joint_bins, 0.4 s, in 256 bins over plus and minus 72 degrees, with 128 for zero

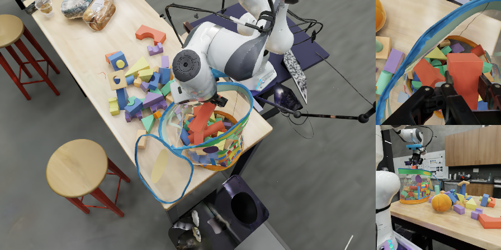R joints 19 3 4 -91 2 71 -1, 429 186 305, -39 -12 -91, -39 92 4, 31. Camera 770 551 1073, -25 -38 -89, -83 55 0

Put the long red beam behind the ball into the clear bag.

129 120 129 99 128 155 101 1
